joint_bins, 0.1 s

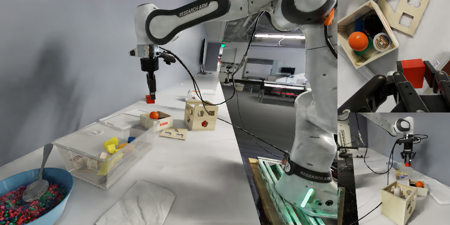R joints 0 14 -3 -96 -10 107 -26, 616 -74 201, -7 -17 -98, -45 88 -12, 35. Camera 365 617 354, 23 -93 -30, -96 -26 8

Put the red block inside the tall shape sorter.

123 120 125 118 124 131 105 1
